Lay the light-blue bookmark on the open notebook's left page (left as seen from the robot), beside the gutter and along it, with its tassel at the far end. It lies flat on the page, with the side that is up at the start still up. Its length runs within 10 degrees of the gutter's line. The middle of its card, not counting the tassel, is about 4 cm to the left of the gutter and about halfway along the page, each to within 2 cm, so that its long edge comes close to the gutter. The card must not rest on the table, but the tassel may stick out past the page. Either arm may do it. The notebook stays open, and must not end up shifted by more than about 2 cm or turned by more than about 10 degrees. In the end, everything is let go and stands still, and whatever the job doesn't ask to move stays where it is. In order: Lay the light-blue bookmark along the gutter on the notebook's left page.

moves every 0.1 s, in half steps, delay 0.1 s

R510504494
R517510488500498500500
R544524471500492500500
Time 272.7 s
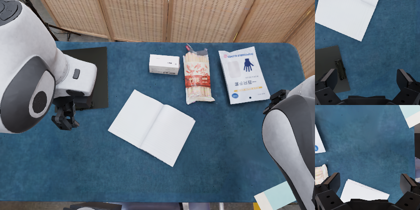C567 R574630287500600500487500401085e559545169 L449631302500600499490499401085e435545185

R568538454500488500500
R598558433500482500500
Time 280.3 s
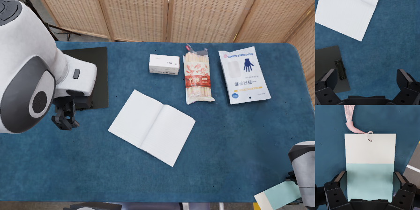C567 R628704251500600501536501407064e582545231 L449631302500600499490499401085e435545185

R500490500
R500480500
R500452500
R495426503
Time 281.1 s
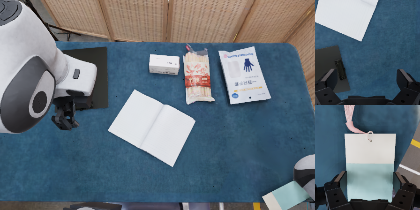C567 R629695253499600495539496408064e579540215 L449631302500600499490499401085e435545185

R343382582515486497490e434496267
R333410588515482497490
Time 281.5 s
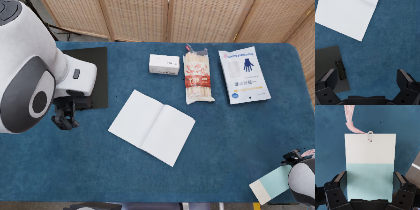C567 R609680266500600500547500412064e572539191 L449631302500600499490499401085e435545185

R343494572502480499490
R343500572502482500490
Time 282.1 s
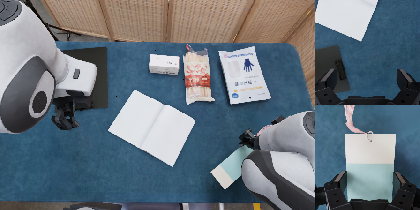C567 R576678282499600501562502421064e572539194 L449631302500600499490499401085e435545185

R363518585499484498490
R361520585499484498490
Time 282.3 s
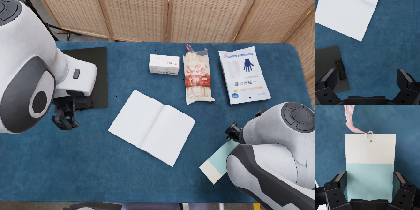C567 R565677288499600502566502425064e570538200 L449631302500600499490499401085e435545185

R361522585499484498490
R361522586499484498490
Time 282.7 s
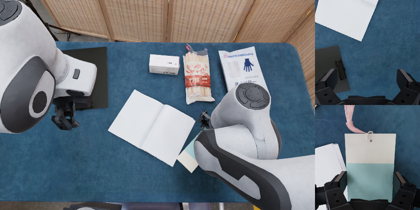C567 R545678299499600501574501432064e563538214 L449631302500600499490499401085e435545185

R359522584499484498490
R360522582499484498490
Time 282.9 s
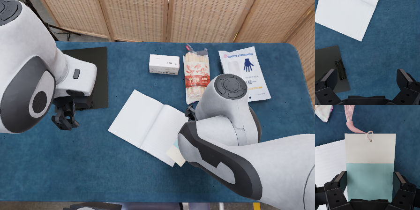C567 R535679305499600501577501437064e559540221 L449631302500600499490499401085e435545185

R358520580499486498490
R358520580499486498490
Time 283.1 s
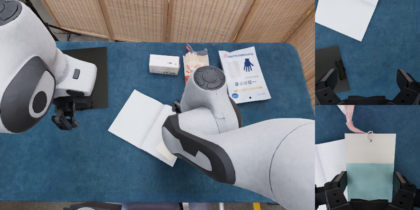C567 R524680310500600501581501441064e554542227 L449631302500600499490499401085e435545185

R358518580499486498490
R359518578498486500490
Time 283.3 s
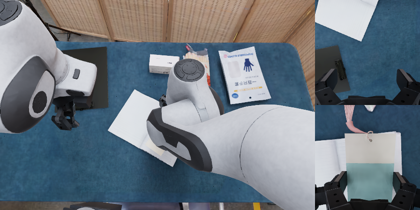C567 R514681315500600501584500445064e549544232 L449631302500600499490499401085e435545185

R374516571498488500490
R391514563498490500490
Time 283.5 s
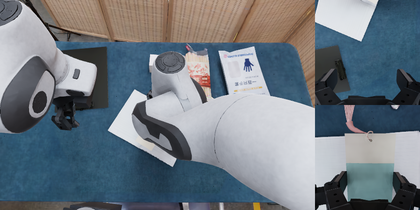C567 R504681320500600500586500449064e545547237 L449631302500600499490499401085e435545185

R419512549
R442508536
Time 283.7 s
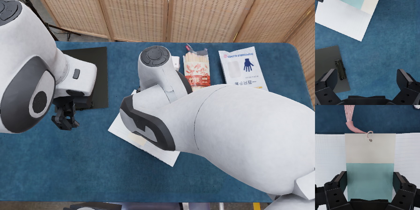C567 R497683324500600500588500452064e541550241 L449631302500600499490499401085e435545185

R466504523
R481500512
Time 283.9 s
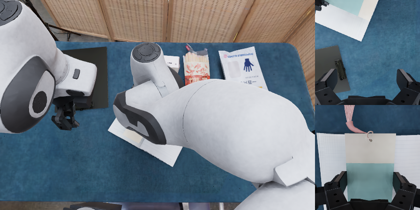C567 R495683326500600500588499453064e540552243 L449631302500600499490499401085e435545185

R488498506
R489496502
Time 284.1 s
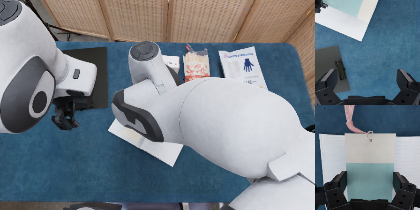C567 R494684327500600500588499453064e539552243 L449631302500600499490499401085e435545185

R489496502
R492496500
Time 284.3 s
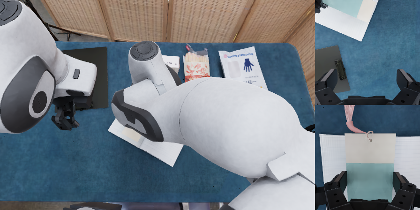C567 R494683327500600500588500452064e539552243 L449631302500600499490499401085e435545185

R494498501
hold
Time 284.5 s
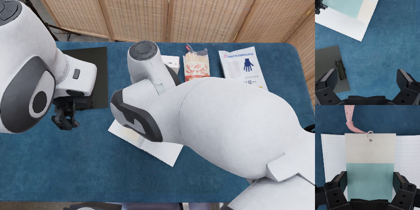C567 R493683327500600500588500452064e539552243 L449631302500600499490499401085e435545185

hold
hold
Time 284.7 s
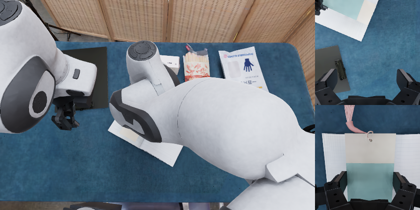C567 R493683327500600500587500451064e539552243 L449631302500600499490499401085e435545185

R504500501
hold
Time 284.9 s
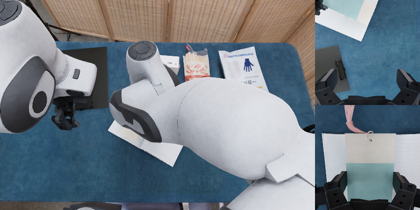C567 R493683327500600500587500451064e539552243 L449631302500600499490499401085e435545185

hold
hold
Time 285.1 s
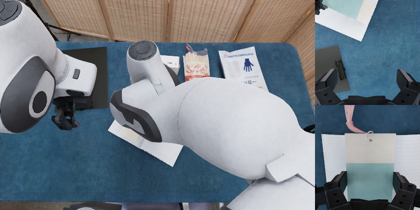C567 R493683327500600500587500451064e539552243 L449631302500600499490499401085e435545185

hold
R500514500
R500526500500498500490
R500552500
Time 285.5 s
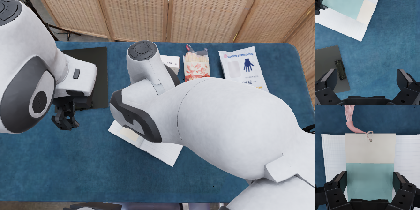C567 R493684327501600499587499451064e538553244 L449631302500600499490499401085e435545185

R500566502
R497560505
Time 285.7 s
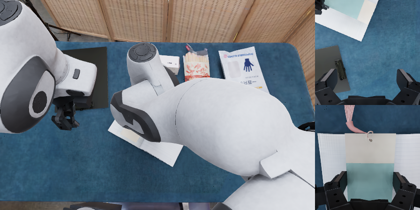C567 R494687326501600499587498451064e537554245 L449631302500600499490499401085e435545185

R497558505
R494548507
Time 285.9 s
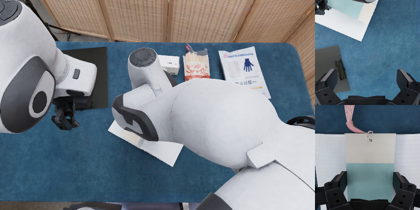C567 R494693326502600499587498451064e536556247 L449631302500600499490499401085e435545185

R492538506
R492532508503496503490
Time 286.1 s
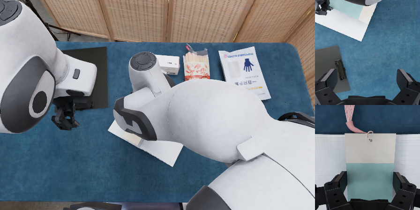C567 R494696326502600499587498451064e535558249 L449631302500600499490499401085e435545185

R492526508503496503490
R490522506503496503490
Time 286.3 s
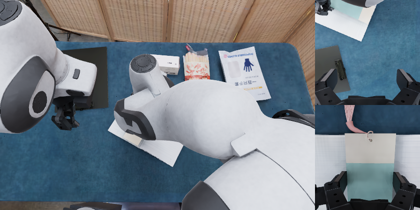C567 R494698326502600499587498451064e534559250 L449631302500600499490499401085e435545185

R490520506503496503490
R490520506503496503490
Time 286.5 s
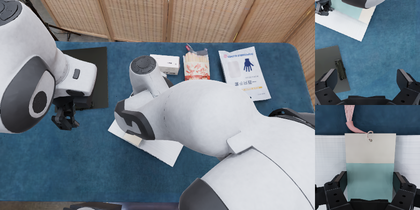C567 R494700326502600499587498451064e534559250 L449631302500600499490499401085e435545185

R492522506503496505490
R492518506503496505490
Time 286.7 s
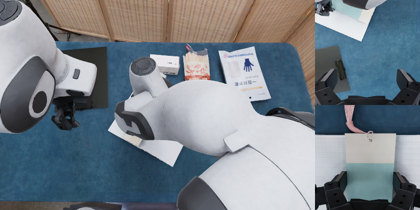C567 R494701326502600499587498451064e533560251 L449631302500600499490499401085e435545185

R492512506
R492506506
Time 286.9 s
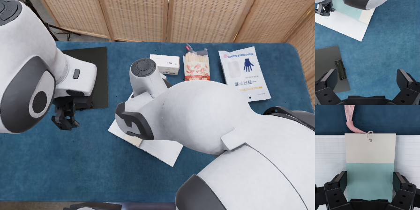C567 R494702326502600499587498451064e533561251 L449631302500600499490499401085e435545185

R492504506
R492504506
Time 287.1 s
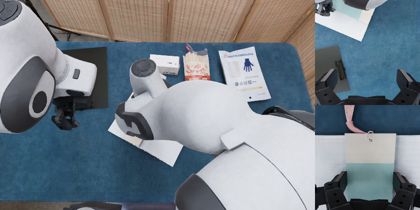C567 R494702326502600499587498451064e533561252 L449631302500600499490499401085e435545185

R493504504
R495502503
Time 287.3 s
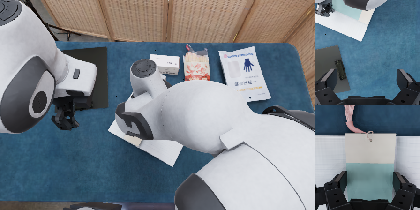C567 R494702327501600500588499452064e533561252 L449631302500600499490499401085e435545185

hold
hold
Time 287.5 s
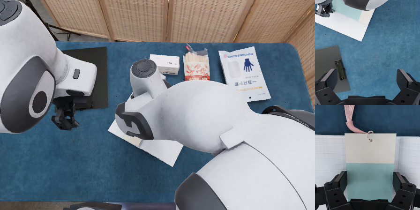C567 R493702327500600500588500452064e533561252 L449631302500600499490499401085e435545185

R500502500500500500521
R500502500500500500521
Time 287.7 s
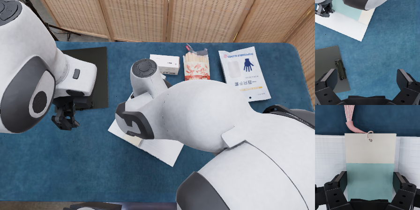C567 R493702327500600500588500452064e533561252 L449631302500600499490499401085e435545185

R500502500500500500521
R500502500500500500514
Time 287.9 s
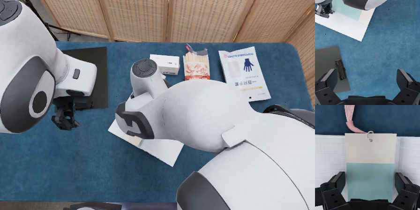C567 R493703327500600500588500453084e533561252 L449631302500600499490499401085e435545185

hold
hold
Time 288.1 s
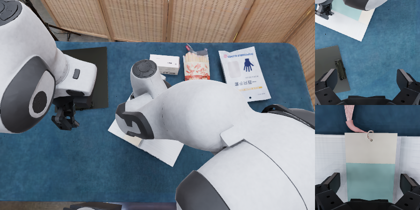C567 R493703327500600500588500453085e533561253 L449631302500600499490499401085e435545185

R500494500
R500496500
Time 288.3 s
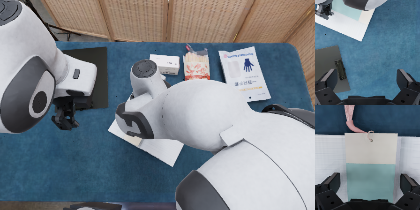C567 R493703327500600500588500453085e533561253 L449631302500600499490499401085e435545185

R500496498
R503496497
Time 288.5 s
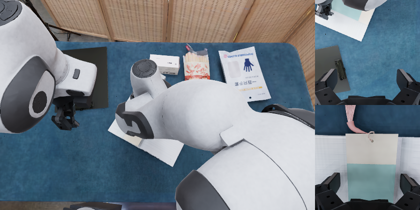C567 R493703327500600500588500453085e533561252 L449631302500600499490499401085e435545185

R503496497
R503496497
R503484497
R503470497
R501434496
R503398495
R504366493
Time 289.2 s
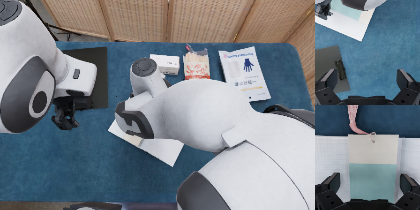C567 R492699328500600500588501453085e534559251 L449631302500600499490499401085e435545185

R506348491
R511364490
